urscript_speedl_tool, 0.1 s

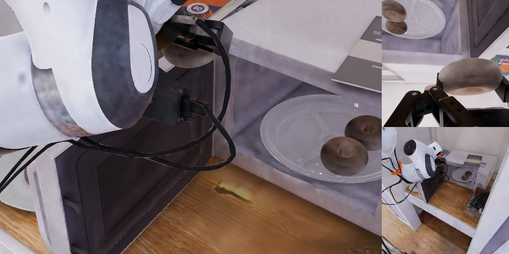R 4 334 669, 38 59 71, -89 2 45, 65. Camera 641, 0 57 82, 100 0 0

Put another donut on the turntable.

speedl(in_tool([0.052, -0.078, 0.062, 0.08, 0.09, 0.05]), a=5)
rq_move(185)
